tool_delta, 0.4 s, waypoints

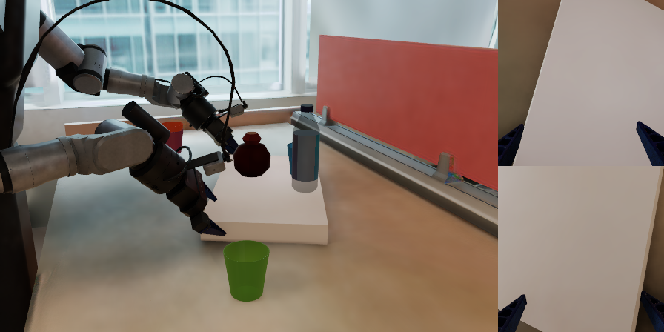R -70 423 967, 61 66 44, 23 38 -89, 103. L -17 420 1380, 73 65 -20, 9 -38 -92, 103. Camera 467, 0 31 95, 100 1 0

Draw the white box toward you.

R477480485502498502500 L492511499496497501500
